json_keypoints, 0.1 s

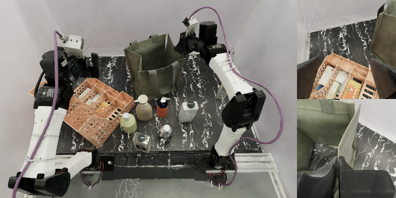R 508 -122 294, 71 60 -36, 61 -79 -11, 3. L 342 278 371, 96 -11 -24, -14 -98 -12, 90. Camera -125 10 846, 51 2 -86, 0 -100 -2
{"right": {"points": [422.8, -193.7, 337.7, 501.4, -112.6, 295.5, 515.4, -130.8, 292.9]}, "left": {"points": [226.4, 290.6, 400.8, 334.3, 223.6, 364.5, 349.8, 332.0, 378.3]}}

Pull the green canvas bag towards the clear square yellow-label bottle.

{"right": {"points": [401.6, -241.4, 347.5, 491.1, -171.3, 307.9, 501.4, -188.3, 306.1]}, "left": {"points": [227.1, 287.9, 400.6, 335.0, 221.1, 364.7, 350.5, 328.6, 378.1]}}
